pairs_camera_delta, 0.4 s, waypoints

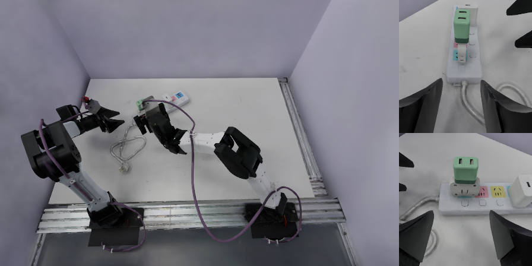R -222 -72 882, -56 -60 57, 82 -51 27, 79. L -366 -72 905, 81 -44 40, 58 69 -42, 55. Camera 857, 2 -51 -86

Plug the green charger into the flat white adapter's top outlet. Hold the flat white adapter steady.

R: position x=+2 y=-20 z=-30 rotation rx=+2.2 ry=-2.5 rz=+2.5 grip=+1 | L: position x=+0 y=+2 z=+4 rotation rx=-0.3 ry=-0.5 rz=-0.4 grip=+1
